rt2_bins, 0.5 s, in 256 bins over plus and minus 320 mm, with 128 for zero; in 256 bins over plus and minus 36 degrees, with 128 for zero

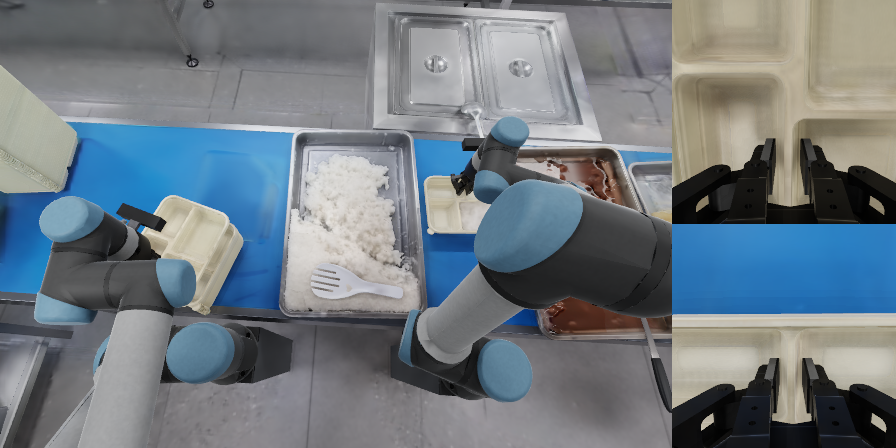R 500 -335 48, 0 0 -100, 5 -100 0, 16. L 187 464 175, 1 0 -100, -30 -95 0, 17. Camera 6 37 944, 37 1 -93, 6 -100 1

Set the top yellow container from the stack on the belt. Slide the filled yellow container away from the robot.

0 128 128 127 128 128 128 255 128 128 128 128 128 128 255
